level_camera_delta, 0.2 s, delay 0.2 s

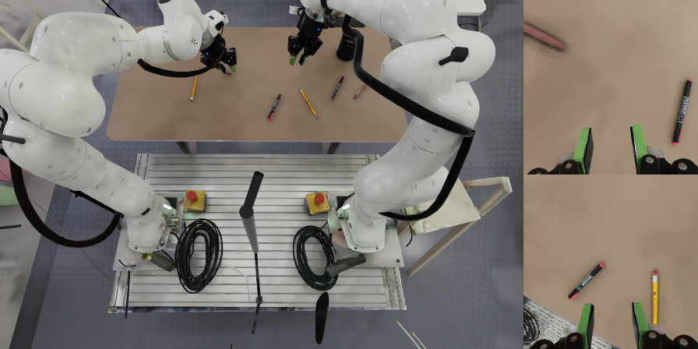R 137 823 778, -29 92 -27, 88 36 30, 34. L -122 826 743, 36 93 11, 93 -35 -10, 34. Camera 960, 0 93 36, 100 0 0

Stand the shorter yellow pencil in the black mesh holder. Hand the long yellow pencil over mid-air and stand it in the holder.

R514526482502496486501 L450522502496499513499
